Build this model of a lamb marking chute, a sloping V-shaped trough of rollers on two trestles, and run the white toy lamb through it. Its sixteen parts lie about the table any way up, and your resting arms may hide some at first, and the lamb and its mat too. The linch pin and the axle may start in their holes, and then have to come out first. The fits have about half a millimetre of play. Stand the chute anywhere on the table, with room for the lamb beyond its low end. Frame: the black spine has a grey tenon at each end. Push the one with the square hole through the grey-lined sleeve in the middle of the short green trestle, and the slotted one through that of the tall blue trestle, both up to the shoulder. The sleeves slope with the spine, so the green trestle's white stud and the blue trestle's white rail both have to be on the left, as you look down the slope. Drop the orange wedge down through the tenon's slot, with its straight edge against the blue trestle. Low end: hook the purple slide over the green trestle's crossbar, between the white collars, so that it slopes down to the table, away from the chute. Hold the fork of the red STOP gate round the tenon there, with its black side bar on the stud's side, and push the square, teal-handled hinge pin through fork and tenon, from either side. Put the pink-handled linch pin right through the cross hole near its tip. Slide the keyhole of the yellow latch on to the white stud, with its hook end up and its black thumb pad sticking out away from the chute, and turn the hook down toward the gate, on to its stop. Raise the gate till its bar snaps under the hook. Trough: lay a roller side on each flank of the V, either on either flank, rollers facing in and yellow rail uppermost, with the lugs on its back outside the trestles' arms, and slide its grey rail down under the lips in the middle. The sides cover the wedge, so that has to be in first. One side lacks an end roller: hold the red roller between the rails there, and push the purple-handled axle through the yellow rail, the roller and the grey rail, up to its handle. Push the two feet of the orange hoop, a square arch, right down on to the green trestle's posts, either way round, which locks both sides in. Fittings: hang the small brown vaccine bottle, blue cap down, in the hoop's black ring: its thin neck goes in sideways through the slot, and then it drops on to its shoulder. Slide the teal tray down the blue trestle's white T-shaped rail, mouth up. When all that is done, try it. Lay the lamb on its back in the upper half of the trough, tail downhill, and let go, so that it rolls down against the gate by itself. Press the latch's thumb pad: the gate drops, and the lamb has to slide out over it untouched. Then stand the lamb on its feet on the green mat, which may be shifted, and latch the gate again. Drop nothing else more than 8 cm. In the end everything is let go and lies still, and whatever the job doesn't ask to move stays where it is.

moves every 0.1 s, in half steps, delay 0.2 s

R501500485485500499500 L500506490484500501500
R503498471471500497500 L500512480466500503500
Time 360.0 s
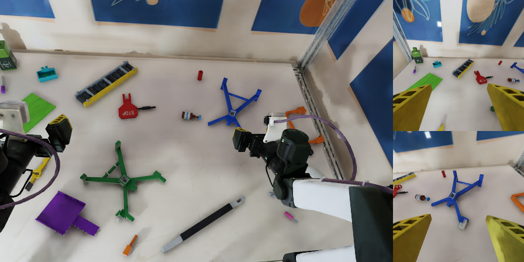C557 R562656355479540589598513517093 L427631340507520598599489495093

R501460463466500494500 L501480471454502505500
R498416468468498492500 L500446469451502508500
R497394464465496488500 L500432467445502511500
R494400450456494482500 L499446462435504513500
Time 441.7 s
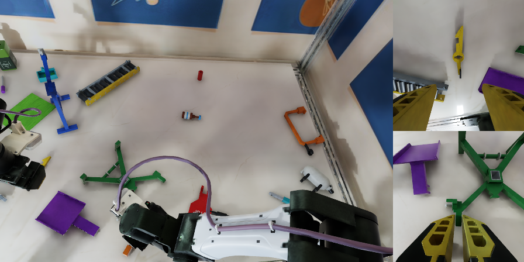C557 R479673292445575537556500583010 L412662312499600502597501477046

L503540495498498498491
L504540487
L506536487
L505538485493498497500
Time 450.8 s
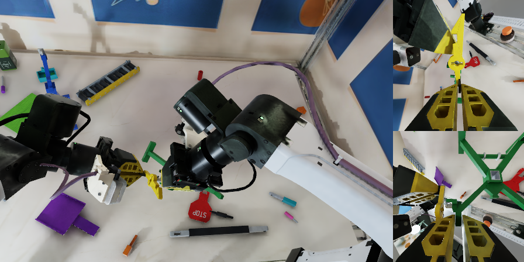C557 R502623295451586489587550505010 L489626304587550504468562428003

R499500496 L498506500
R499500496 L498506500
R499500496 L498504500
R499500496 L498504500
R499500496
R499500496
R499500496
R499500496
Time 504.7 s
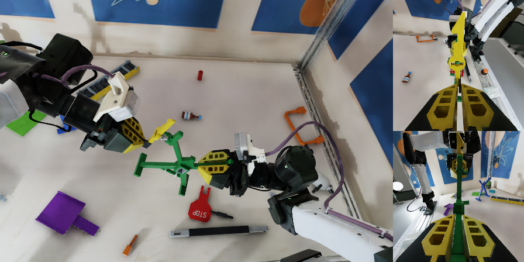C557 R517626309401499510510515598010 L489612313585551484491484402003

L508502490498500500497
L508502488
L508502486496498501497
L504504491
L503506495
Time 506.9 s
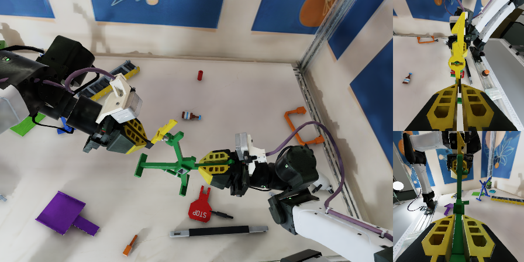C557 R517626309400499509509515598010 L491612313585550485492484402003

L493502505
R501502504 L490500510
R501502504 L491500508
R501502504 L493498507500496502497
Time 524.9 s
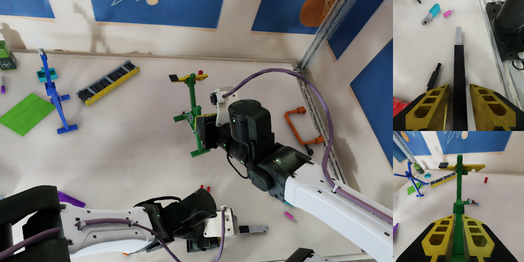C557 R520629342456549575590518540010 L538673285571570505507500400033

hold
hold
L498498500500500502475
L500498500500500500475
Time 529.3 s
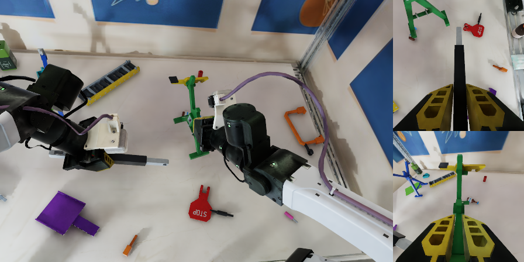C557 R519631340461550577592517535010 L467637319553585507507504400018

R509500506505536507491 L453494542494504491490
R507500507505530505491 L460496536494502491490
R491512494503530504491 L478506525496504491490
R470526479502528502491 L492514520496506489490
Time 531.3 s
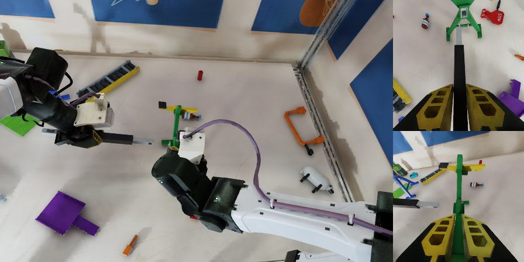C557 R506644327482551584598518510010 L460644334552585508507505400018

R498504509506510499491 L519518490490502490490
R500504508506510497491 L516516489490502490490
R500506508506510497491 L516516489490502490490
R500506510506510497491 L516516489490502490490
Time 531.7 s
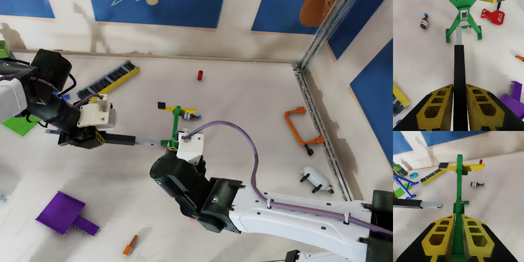C557 R505644327482551584598519510010 L461645334552585507507504400018

R500502508504508499491 L514514489492502489490
R499492506504506501491 L511508492495500493490
R499490504 L507500497
R496492503 L504498499
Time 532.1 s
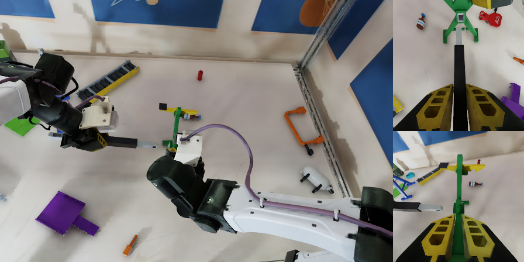C557 R506646328485550586598517507010 L463647332555583504507500400018

R498496502
hold
hold
hold
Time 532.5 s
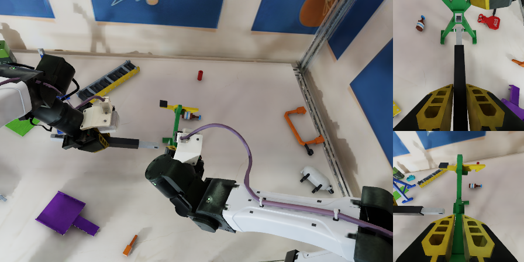C557 R505645329486548586598518506010 L463647332556582504507499400018

hold
R498506500
R496508501
R498512500
R500514500
R500508500
R502508498
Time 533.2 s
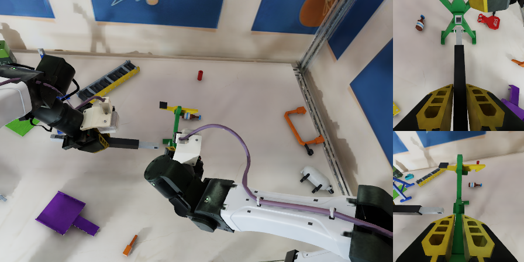C557 R505646329486549586598517506010 L463647332556582503507499400018

R504510497
R504510497
R506512497
R506512497
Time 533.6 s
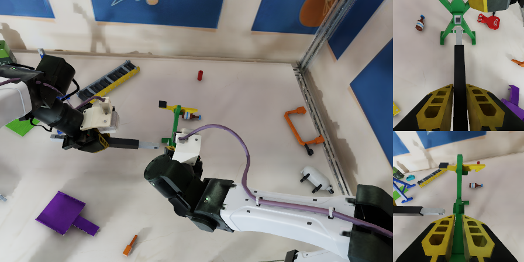C557 R505646329486548586598518506010 L463647332556582503507499400018

R506512497
R506512497
R506512497
R504508497
R502504500
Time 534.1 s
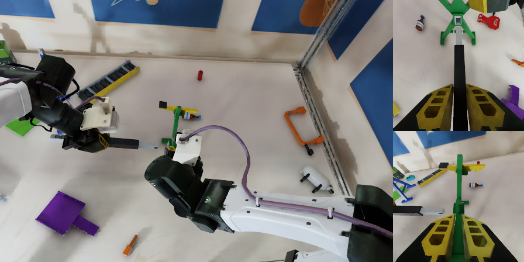C557 R505646329486548586598518506010 L463647332556582503507499400018

R502504500
R502504498
R502504498
R502504500
R502504500
R502504498
R502504498
R502504498
R502504498
R502504500 L507498503
R502504500 L513500506
R502504498 L518500507
R502504498 L514500510
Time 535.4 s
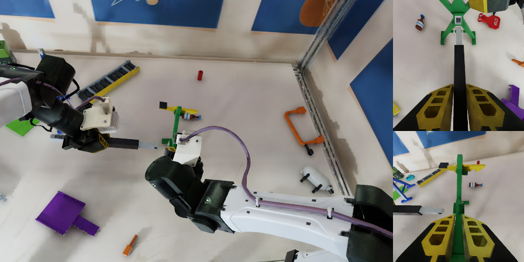C557 R505646329486548586598518506010 L464647332556583503507499400018

R502504498 L514498510
R502504500 L516498511
L520498510502502500490
R502504498 L516498511
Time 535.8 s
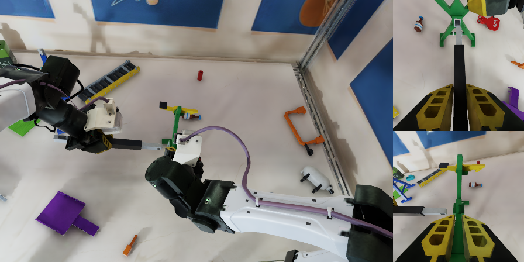C557 R505646329486548586598518506010 L466647332556583503507499400018

R500504498 L511498514
R502504498 L505498515
L505498515
L505498515
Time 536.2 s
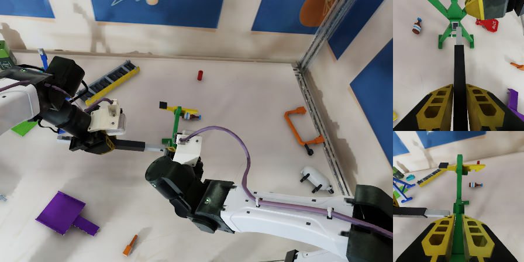C557 R505646329486548586598518506010 L467647331556583502506499400018

L505498515
L505498515
L504502511
L501508506
L500510500
L500506500
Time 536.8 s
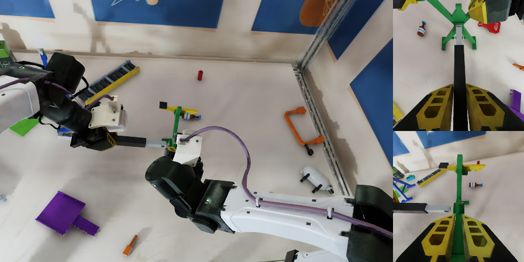C557 R505646329486548586598518506010 L468646333556583504506501400018

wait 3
L502500500
L502502502
L504502501
L506500501
L506500501
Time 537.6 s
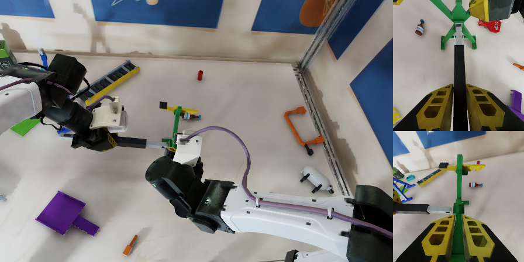C557 R505646329486548586598518506010 L468647333556583503506500400018

L506498501
L506500501
L504500501
L507500503
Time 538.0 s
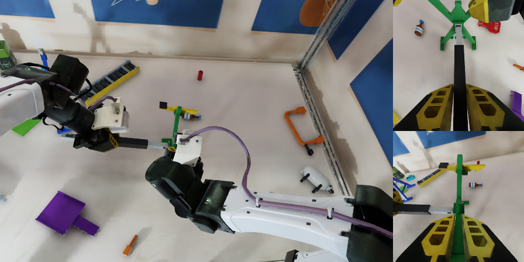C557 R505646329486548586598518506010 L469647333556583503506499400018

L509502502
L509502502
L510502500
L506502501
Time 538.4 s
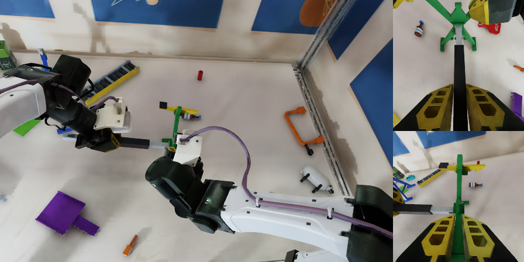C557 R505646329486548586598518506010 L470647333556583503506500400018

L504502499
hold
hold
hold
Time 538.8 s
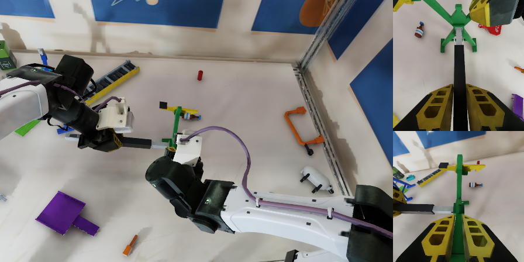C557 R505646329486548587598518506010 L471647333556583503506500400018

L501502504501502496490
L503504507503504493490
L503506507502504491490
L504508509502504489490
L511508506501502494490
L517508505
L519506504
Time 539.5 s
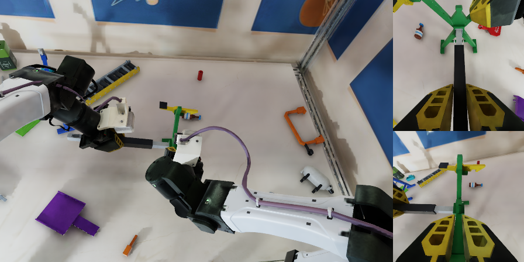C557 R505646329486548587598518506010 L472648334558581502505499400018

L519506504
L519506504
L519504504
L523506504
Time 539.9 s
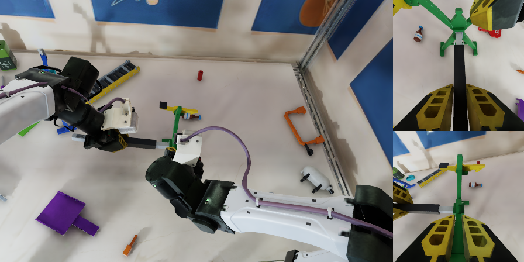C557 R505646329486548587598518506010 L475649334559581502504500400018

L527506505
L529506505
L532508506
L532508506
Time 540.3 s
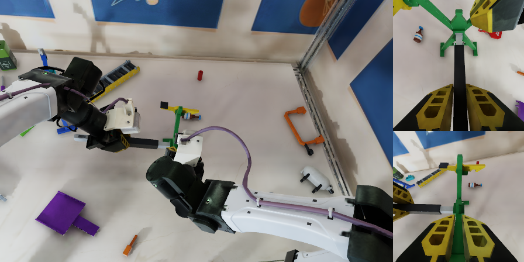C557 R506646329486548587598518506010 L476649334558581503505500400018

L532508506
R496500499 L525506505
L523508504
R496500499 L523508504
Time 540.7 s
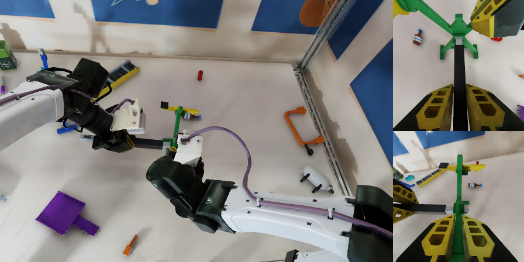C557 R506647329486548587598518506010 L479649334558581503505500400018

R496500499 L522504500500498500490
L522502498501498504490
L518500499
R496500501 L510500498
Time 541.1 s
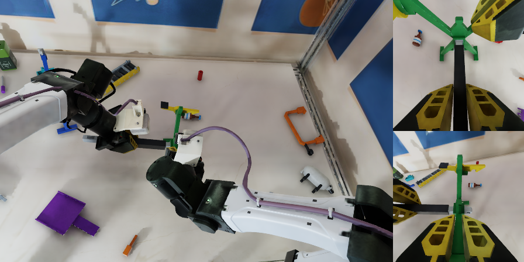C557 R506647329486548587598518506010 L482650334557582504505501400018

hold
hold
hold
hold
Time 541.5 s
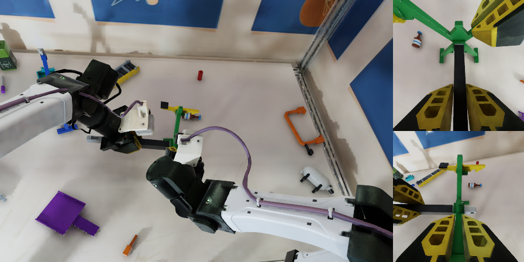C557 R506647329486548587598518506010 L483650334557582504506501400018

hold
hold
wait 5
L500500500498500500517
L500500500500500500517
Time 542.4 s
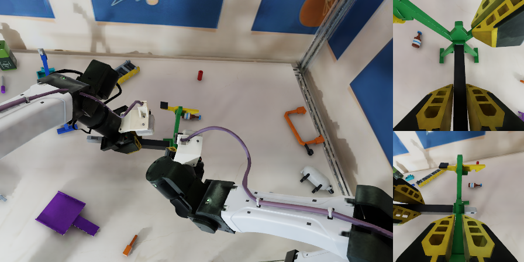C557 R506647329486548587598518506010 L483650334557582504506501400018

L498500498500500500512
L497504496
L497504494
L497504494
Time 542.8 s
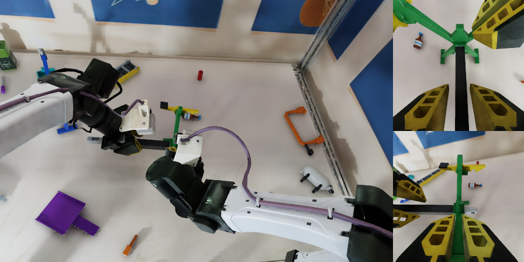C557 R506647329486548587598518506010 L483649335557582504506501400034

L497504494
L497504494
L497504496
L497504496
L497504496
L497502496
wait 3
L483484495496500501500
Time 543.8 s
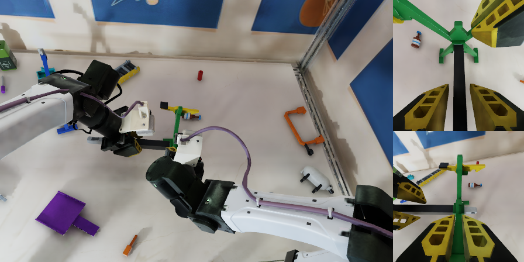C557 R506647329486548587598518506010 L483650334557582503506500400034

L467472488493498503500
L449450498494486503500
L436426516501472504500
L437414533509460502500
L441418540513450504500
L442434540509444506500
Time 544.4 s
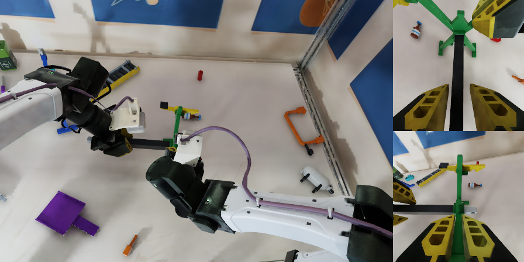C557 R506647329486548587598518506010 L474644335554584508519497402034

L441450542508440509500
L439464540506438509500
L439468542508438509500
L441470542508438509500
